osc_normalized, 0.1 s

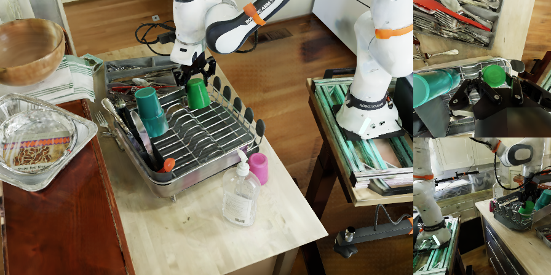R 568 -49 146, -5 -8 -100, -96 -28 7, 63. Camera 644 981 1035, -7 -67 -74, -99 11 0

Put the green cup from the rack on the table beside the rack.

[0.003, 0.121, 0.086, -0.007, 0.000, 0.014, 0.45]
